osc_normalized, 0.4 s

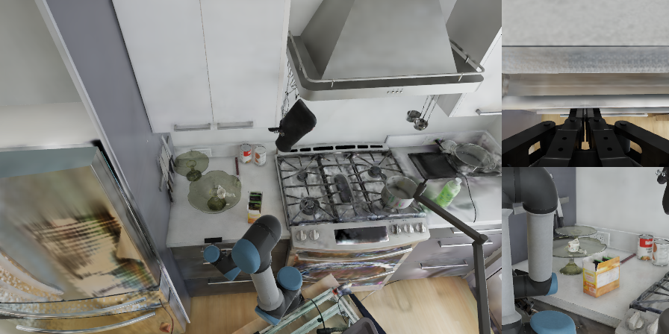R 372 222 -87, 42 -20 -88, -41 -91 1, 1. Camera -434 442 1503, 59 -32 -74, -48 -88 0

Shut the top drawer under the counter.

[-0.015, 0.008, 0.004, 0.000, 0.000, 0.000, 1.00]
